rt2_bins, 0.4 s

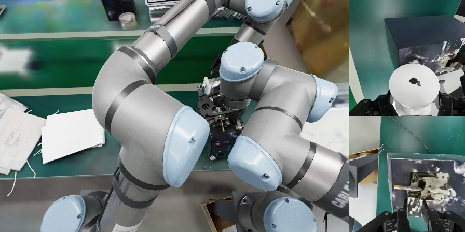R 301 -191 209, 5 -23 -97, 97 23 -1, 27. L 432 -137 230, -39 45 -80, -92 -22 33, 68. Camera 56 -1 747, 44 2 -90, 1 -100 -1

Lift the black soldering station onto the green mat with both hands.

0 127 128 123 131 129 122 254 128 125 124 131 128 123 171
